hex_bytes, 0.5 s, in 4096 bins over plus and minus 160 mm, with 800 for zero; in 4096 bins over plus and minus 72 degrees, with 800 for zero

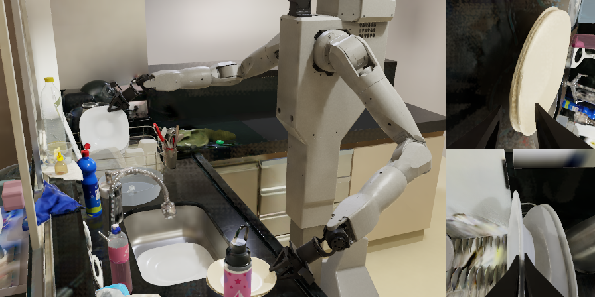R -536 595 2170, -80 56 -21, -27 -2 96, 5. L 159 836 1203, -81 58 -2, -58 -81 -3, 37. Base. Camera 1025, 0 34 94, 100 0 0

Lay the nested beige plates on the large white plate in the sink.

6F78E38C185B7FC875FFF80285A8E08027FC80A959800800800
